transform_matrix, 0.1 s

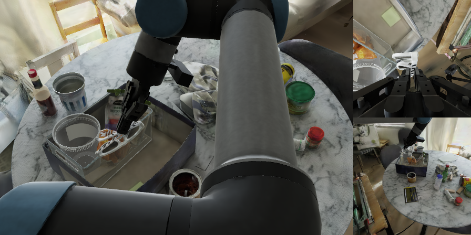R 600 -54 273, -27 53 -81, -93 7 36, 7. Camera 146 -10 806, 62 -22 -76, -33 -94 0
matrix: -0.245 -0.931 -0.270 0.600 -0.848 0.071 0.525 -0.054 -0.470 0.358 -0.807 0.273; gripper: 0.007

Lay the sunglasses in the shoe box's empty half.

matrix: -0.244 -0.931 -0.272 0.600 -0.848 0.069 0.526 -0.053 -0.470 0.359 -0.806 0.251; gripper: 0.000
